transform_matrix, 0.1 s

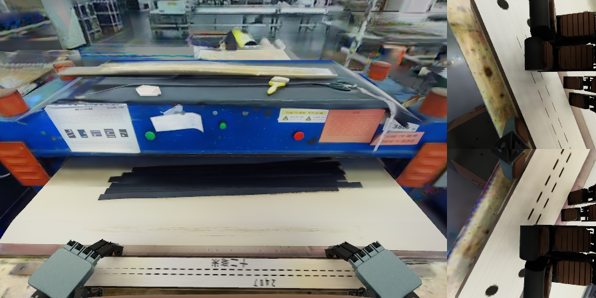R 294 -354 14, 6 0 -100, -100 0 -6, 78, tips -75 -62 116, -98 -158 118, -68 -158 116, -14 -81 62, 6 -92 53. L 303 344 15, 6 0 -100, 100 -1 6, 78, tips -76 66 113, -93 162 114, -64 162 113, -12 83 63, 8 92 54. Base. Camera 53 0 678, 78 -1 -63, 0 -100 0
right matrix: -0.003 -0.998 0.064 0.294 -1.000 0.003 -0.001 -0.354 0.001 -0.064 -0.998 0.014; gripper: 0.078; thumb: -0.075 -0.062 0.116; index: -0.098 -0.158 0.118; middle: -0.068 -0.158 0.116; ring: -0.014 -0.081 0.062; little: 0.006 -0.092 0.053
left matrix: 0.012 0.998 0.062 0.303 1.000 -0.012 0.001 0.344 0.002 0.062 -0.998 0.015; gripper: 0.078; thumb: -0.076 0.066 0.113; index: -0.093 0.162 0.114; middle: -0.064 0.162 0.113; ring: -0.012 0.083 0.063; little: 0.008 0.092 0.054
base: 0.000 0.000 0.000

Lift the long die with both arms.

right matrix: -0.003 -0.998 0.064 0.293 -1.000 0.003 -0.002 -0.355 0.002 -0.064 -0.998 0.018; gripper: 0.050; ring: -0.014 -0.081 0.061; little: 0.005 -0.092 0.053
left matrix: 0.013 0.998 0.060 0.302 1.000 -0.013 0.002 0.344 0.003 0.060 -0.998 0.019; gripper: 0.050; index: -0.092 0.162 0.114; ring: -0.012 0.083 0.062
